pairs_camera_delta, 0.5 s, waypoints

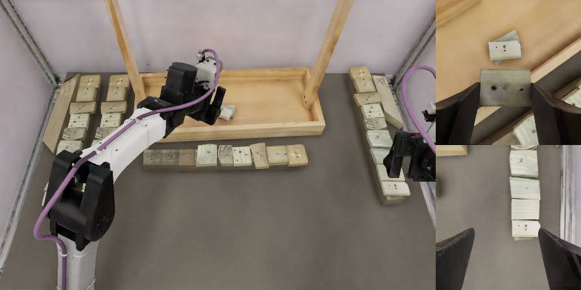R 429 34 763, 1 -33 94, 100 0 -1, 80. L -28 -107 920, 45 -28 85, 84 45 -30, 64. Camera 875, -1 -51 -86

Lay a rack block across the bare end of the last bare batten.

R: position x=+0 y=+0 z=+0 grip=-1 | L: position x=-51 y=+71 z=-33 rotation rx=+1.5 ry=+21.1 rz=+35.8 grip=-41
